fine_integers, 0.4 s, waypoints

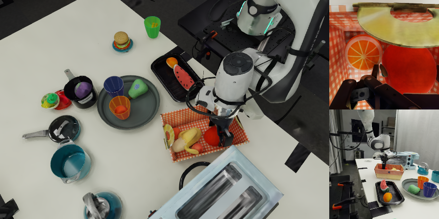R 519 242 52, 9 14 -99, 45 87 17, 84. Camera 849 324 811, -31 -34 -89, -73 68 0
51900,24168,5249,7333,29930,2475,8425

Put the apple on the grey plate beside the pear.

51924,24211,5271,7340,29931,2475,4380
